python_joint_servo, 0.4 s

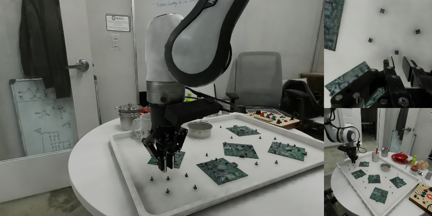R joints 16 33 12 -121 -13 152 29, 500 278 44, -1 0 -100, -16 99 0, 17. Camera 129 497 305, 84 -47 -25, -49 -87 -2
arm.servo_j([0.277, 0.575, 0.214, -2.106, -0.230, 2.653, 0.508])
arm.gripper.move(0.017)

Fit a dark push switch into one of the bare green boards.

arm.servo_j([0.290, 0.582, 0.203, -2.098, -0.239, 2.659, 0.523])
